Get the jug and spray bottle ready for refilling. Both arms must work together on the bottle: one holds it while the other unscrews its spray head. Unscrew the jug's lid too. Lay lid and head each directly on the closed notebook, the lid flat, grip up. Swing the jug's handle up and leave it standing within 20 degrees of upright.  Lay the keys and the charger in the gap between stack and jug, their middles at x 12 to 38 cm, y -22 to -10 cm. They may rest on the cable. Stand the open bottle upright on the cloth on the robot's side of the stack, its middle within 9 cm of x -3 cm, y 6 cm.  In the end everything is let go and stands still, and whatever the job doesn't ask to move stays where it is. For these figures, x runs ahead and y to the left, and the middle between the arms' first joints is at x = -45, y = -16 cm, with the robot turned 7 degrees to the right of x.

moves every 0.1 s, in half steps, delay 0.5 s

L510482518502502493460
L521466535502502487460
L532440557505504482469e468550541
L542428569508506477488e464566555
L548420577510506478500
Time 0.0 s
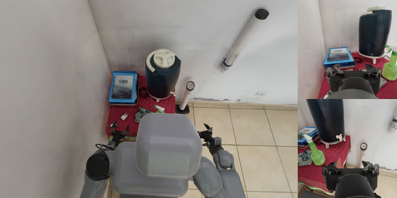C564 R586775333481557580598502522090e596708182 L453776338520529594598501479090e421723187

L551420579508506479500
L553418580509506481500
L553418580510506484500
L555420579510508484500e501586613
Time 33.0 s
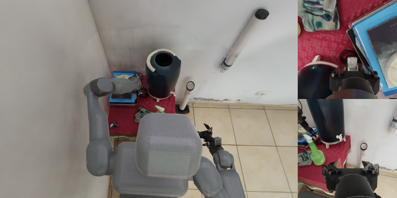C564 R586775333481557580598502522090e596708182 L484812420514595528411499546032e432678347

L504512513
L505510511e493524498
L505510509e491526498
L505510509
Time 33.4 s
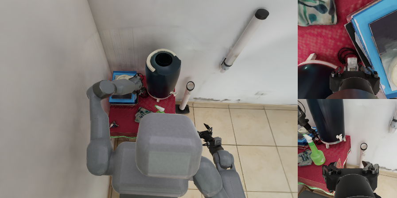C564 R586775333481557580598502522090e596708182 L485817424515594530411500545032e433686348

L505508511
L507506508
L506502505
L503498503
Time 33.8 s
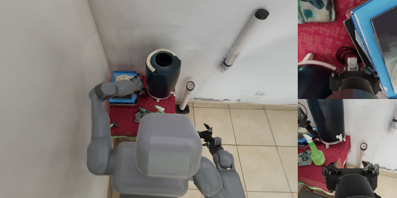C564 R586775333481557580598502522090e596708182 L485821425515594530411500545032e434691348

L503496503
L504496501
L504496501
L502498501
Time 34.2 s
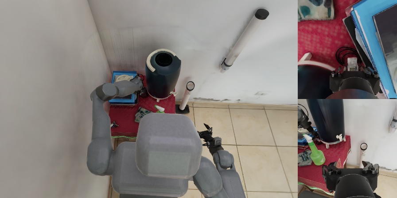C564 R586775333481557580598502522090e596708182 L485822426515594530411500545032e435693348

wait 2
R500490494494496500475 L501498502502500499514
R500480485489492497475 L501498502502500499513
R499466484484484494483 L496484493501500502511
R497462478479480494500e559434524 L492470488499502504500
R498460486481474491500e574420538 L492460475499506511500
R490468482479466492500 L490458466500508515500e480458498
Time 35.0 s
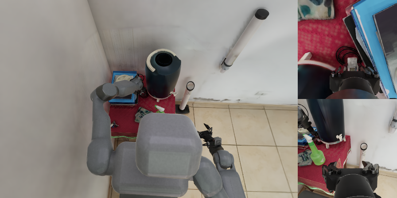C564 R586775332480559578597504522083e597706183 L486822427515594530411500545033e434692348

R489474491483464493500 L487460450497512518500e477454494
R489478499488466493500e571436562 L483460443496514520500
R494488502493480496500e549434546 L493474464499510511500
R489500499491480497500 L486482460499508511500
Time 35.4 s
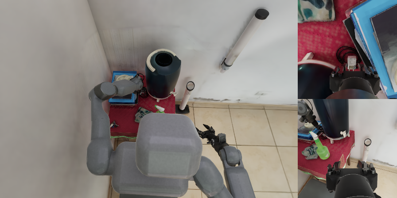C564 R585768328472570566594505534066e606698187 L484816425511595530412496546044e433687348

R481502499491474498500 L471480444496510516500
R483498507493476498500e541466554 L482480449497510511500
R476504511493476498500e545464566 L478484448497508509500
R463512509491472498500 L469484438495508512500
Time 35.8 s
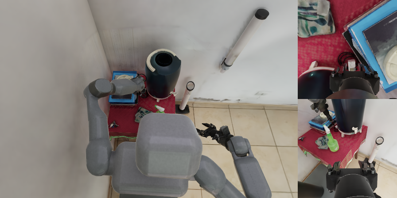C564 R583763327462576553585506553066e618687197 L482809416503596529417487554044e430679347

R466512510494476500500 L474486447497508509500e502458491
R457518517496480499500 L474492449494508508500e504460493
R444528523496480499500e541498586 L465494448495508510500
R434532524496480499500e540500597 L465496446495508510500
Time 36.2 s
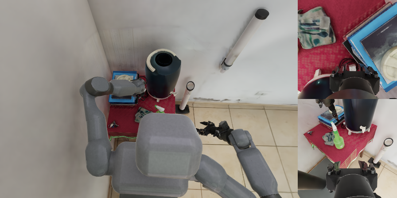C564 R578764327454580539573509568066e627681209 L476804405495596527422479559044e428671345

R435536520496486501500 L462500449492508509500
R435538520499492502500 L460502451492508509500
R435540520499494502500 L459504454492506509500e506470492
R457524509499494502500 L476504468495504504500e518474497
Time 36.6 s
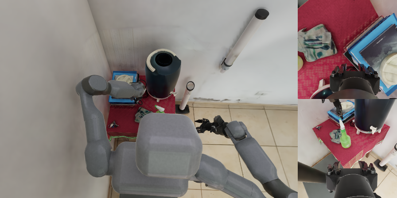C564 R569768331450581530563510577066e635681223 L471802395490597524427476564044e426664343

R457524509503498503500 L473504473495504504500
R449534519507504504500 L461508462492506507500
R433542514504502507500 L455512453490506507500
R455526503 L472508471493504504500e510486497
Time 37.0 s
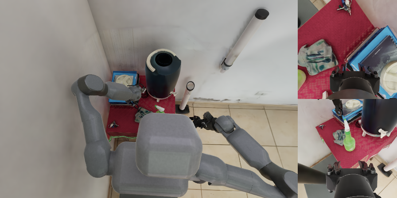C564 R557775336448581527559511580066e640683238 L464802386486597520432476569044e425660342

R458526506507504508500 L469510467491504505500e514484498
R452532521519512513500 L458512456490506507500
R452536502512508513500 L456514457490506507500
R463532496510508514500 L459516454487506504500
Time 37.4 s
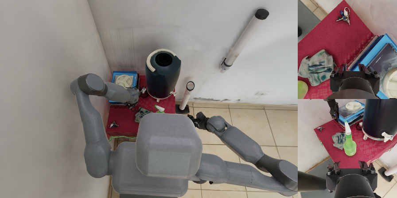C564 R549780340447578532561509579066e641685246 L458804380483597516436477573044e426657341

R469524507517512514500 L454518451485506505500e508492500
R479526498512508511500 L458516456487504504500e517490501
R478522496512508513500 L460514458489504503500
R481520508519512515500 L454516451485504505500
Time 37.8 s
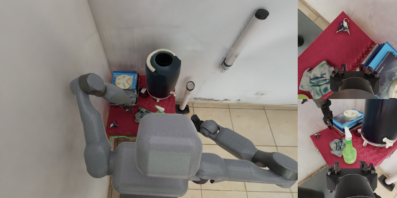C564 R540785345442568545565505576066e642688254 L450806371479597509440481578044e426655341

R482522495512508511500 L463514459487504504500
R486522494510506512500 L466514464489504503500e514500504
R485510505516508512500 L468514462488504502500e516500504
R489520497511508509500 L467512468490502503500
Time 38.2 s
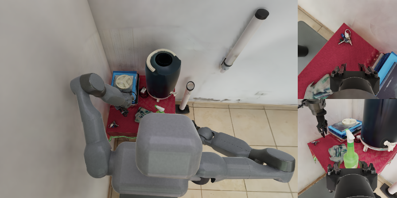C564 R536786348441557557570502571066e642691259 L443809364478597501443486581044e427655341

R484514496507504508500 L475510472492502502500
R490514501506504507500 L480508475492502500500
R490508503508504506500 L480508477492500500500
R491510498506502505500 L482506482e511502503
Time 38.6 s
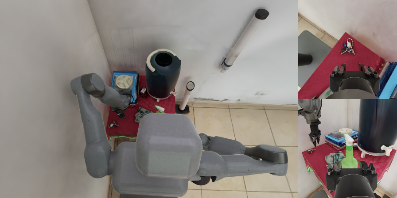C564 R534788349440544567575500566066e641695264 L436812356475597493446493584044e427655341

R493508498 L488504489498500501500e516500504
R496506501501500502500 L491504490496502501500
R495504506503502503500 L491504490
R493504506 L489504491498500501500
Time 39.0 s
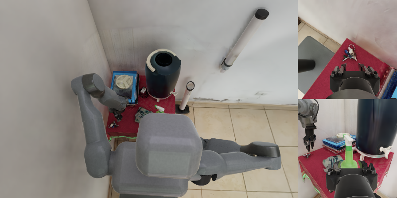C564 R532789350441536572577500563066e640700269 L432813351474596488447497585044e428656341

R490506503502500501500 L490504486496500501500
R493504506505502503500 L490504486
R497504503 L491504490
R496504499 L496504493
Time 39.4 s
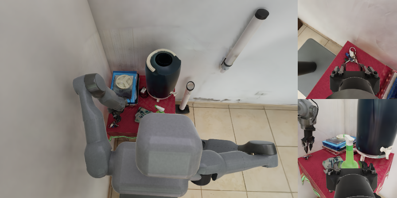C564 R531790351441533574578500562066e639703272 L430814350474595486448498585044e429656341

L498502494
L499502496
L499502496
L499502496
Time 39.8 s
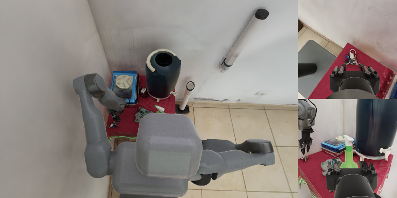C564 R530791352441530575579500562066e638705274 L428814348473595485448499585044e429656341

L499502496
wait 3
R490506516 L486516489498502501517
R482510530 L475532478498502501517
R472512540 L473542479500500500511
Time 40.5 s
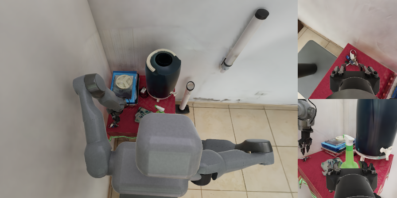C564 R530791352441530575579500562066e638706274 L428814348473595485448499585044e429657342

R472512538 L481538487
R474510531 L488532493
R484504517 L494516500
R488504514 L496512501
R489506518 L497512503
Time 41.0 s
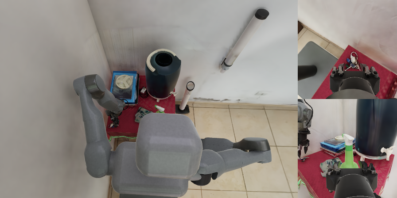C564 R526793357441530575579500561066e636709278 L424821344473595484449500586060e427661343

R489506518 L496512499
R489504514 L496510501
R493504511 L496508501
R493502511 L499504502e489506499
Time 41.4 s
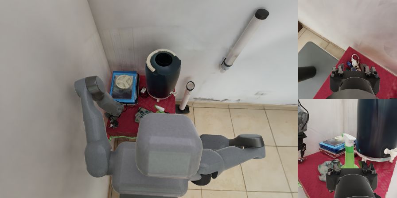C564 R523795361441530575579500562066e634712282 L423824343473595484449500586060e426665344

R493504511 Le489504499
R493504511 L503500503
R495504510 L503500503
R496500507 L501500504
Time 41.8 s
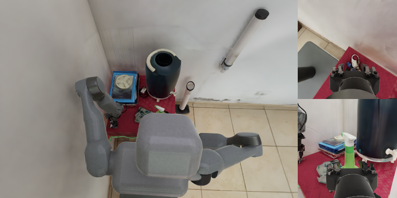C564 R521796363441530575579500562066e633714284 L423826343473595484449500586060e426666344

hold
hold
hold
R501500502498500501460 L500500500500500500460
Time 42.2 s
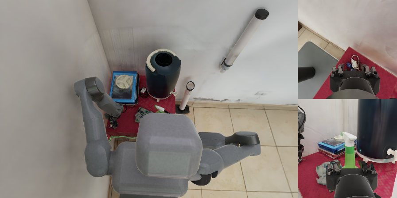C564 R520796365441530575579500562066e632715286 L422826343473595484449500586060e425667344

R500500500498500501460 L500500500500500500460
R500500500500500500460 L500500500500500500460
R500500500500500500465 L500500500500500500460
R500500500500500500467 L500500500500500500460
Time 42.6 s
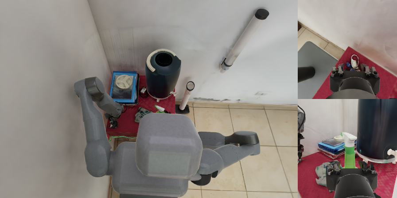C564 R520796366441530575579500562060e632715286 L422826343473595485449500586054e425667344

R499500498500500500467 L500500500500500500460
R499500498500500500467
hold
hold
